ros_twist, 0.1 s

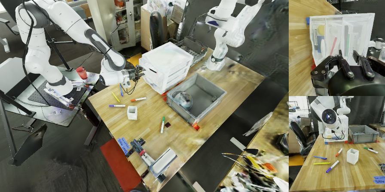R 666 209 244, 55 76 -34, 22 27 94, 34. Camera 861 -492 924, -16 57 -81, 97 26 0

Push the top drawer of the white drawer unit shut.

twist: {linear: {x: 0.019, y: 0.023, z: 0.000}, angular: {x: 0.02, y: -0.02, z: 0.02}}
gripper: {position: 0.034}
